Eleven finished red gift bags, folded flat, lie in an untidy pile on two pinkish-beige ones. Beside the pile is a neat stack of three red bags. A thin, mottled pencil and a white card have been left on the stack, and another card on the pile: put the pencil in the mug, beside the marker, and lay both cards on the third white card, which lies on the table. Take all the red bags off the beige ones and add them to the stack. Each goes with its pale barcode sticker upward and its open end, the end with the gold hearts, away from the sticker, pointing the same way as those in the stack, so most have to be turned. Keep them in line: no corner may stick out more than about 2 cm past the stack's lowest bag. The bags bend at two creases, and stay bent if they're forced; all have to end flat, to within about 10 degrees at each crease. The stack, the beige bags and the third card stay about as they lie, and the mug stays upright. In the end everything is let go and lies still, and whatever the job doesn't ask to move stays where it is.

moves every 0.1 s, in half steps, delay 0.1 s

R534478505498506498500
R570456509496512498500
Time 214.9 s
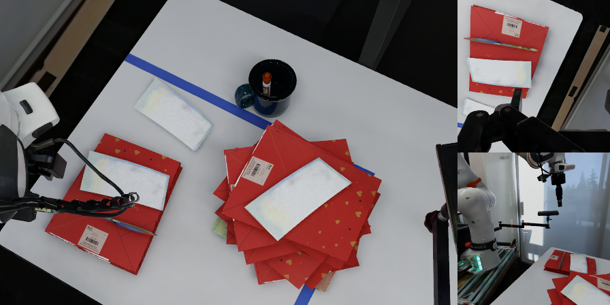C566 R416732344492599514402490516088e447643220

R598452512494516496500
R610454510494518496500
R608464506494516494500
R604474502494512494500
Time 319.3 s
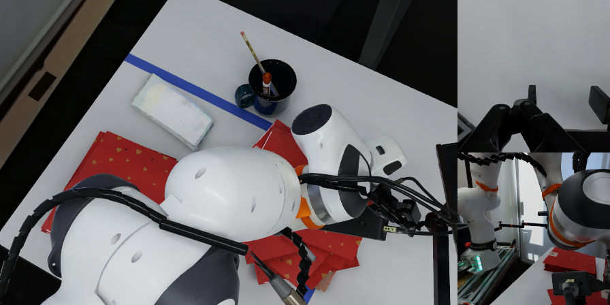C566 R578783334555579474428561534061e476658288

R494496498
R494496496
R494496496
R494496496
R494498496
R494498496
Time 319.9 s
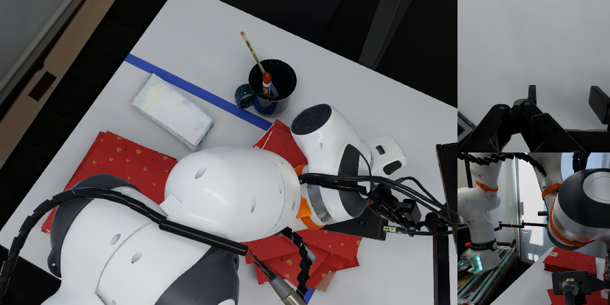C566 R578782334555579474428561534061e476658288

R494500496
R496500498
hold
hold
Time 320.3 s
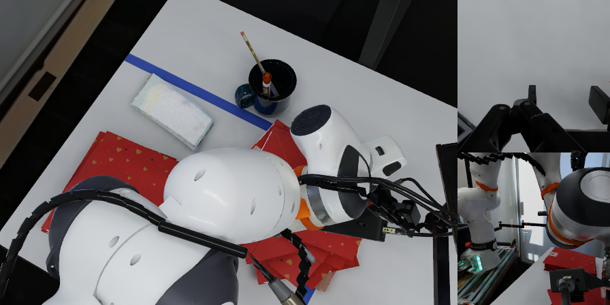C566 R577782334555580474428561534061e475657287

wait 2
R482494508
R466488517
R445488527
R429490531
R419492530
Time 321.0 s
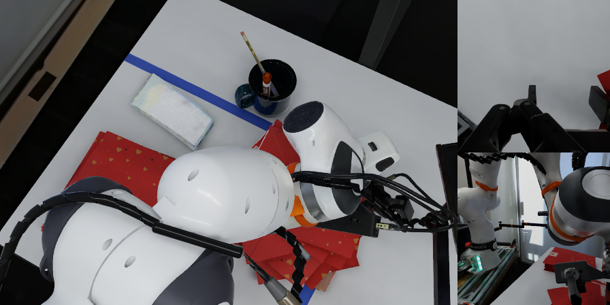C566 R573781337555580476427560534061e474656287

R417494530
R419494528
R420494526496506500500
R432476519498506500500
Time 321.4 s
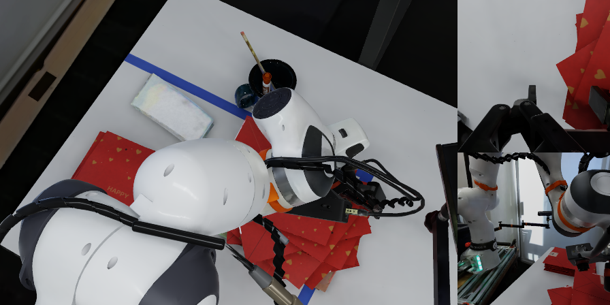C566 R561781343555580476427560534061e469654286

R442458515498506500500
R434456517492510502500
R422458522488514502500
R409468530484518504500
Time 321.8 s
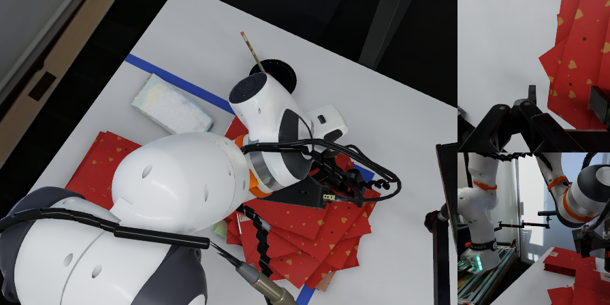C566 R552777347555580475428561534061e466652284

R429480527486514504500
R431490533484516502500
R431498533482518502500
R421504540480520502500
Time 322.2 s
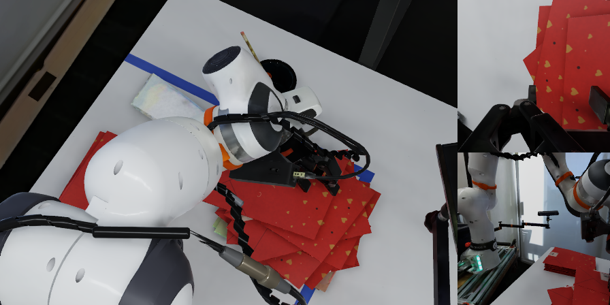C566 R541772351553578467429562533061e462652284

R437510539484516502500
R433516543484516502500
R431520543482518502500
R419522548480520502500
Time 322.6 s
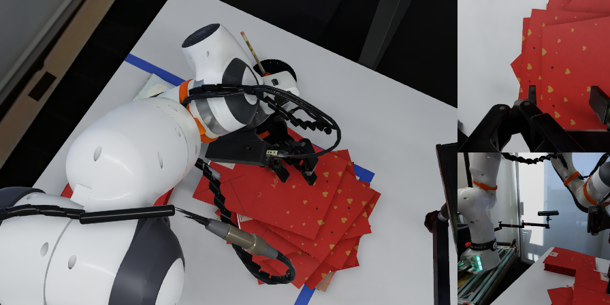C566 R530771355550576459430563533061e460654289

R433520543484516502500
R429524545482516502500
R425526546482518502500
R413526550480520502500
